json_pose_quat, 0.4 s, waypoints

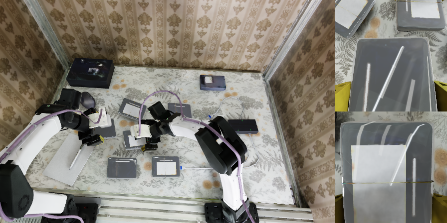R 302 54 42, 0 66 -75, 96 22 19, 83. L 300 217 135, 24 -37 -90, -95 -26 -15, 83. Camera -83 -50 884, 53 -1 -85, 0 -100 1
{"right": {"position": [0.302, 0.054, 0.042], "rotation": [0.212, -0.557, -0.751, -0.285], "gripper": 0.083}, "left": {"position": [0.300, 0.217, 0.135], "rotation": [0.074, 0.764, -0.604, 0.214], "gripper": 0.083}}

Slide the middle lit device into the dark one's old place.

{"right": {"position": [0.303, -0.023, 0.037], "rotation": [0.177, -0.627, -0.705, -0.279], "gripper": 0.042}, "left": {"position": [0.300, 0.209, 0.133], "rotation": [0.075, 0.763, -0.606, 0.212], "gripper": 0.043}}
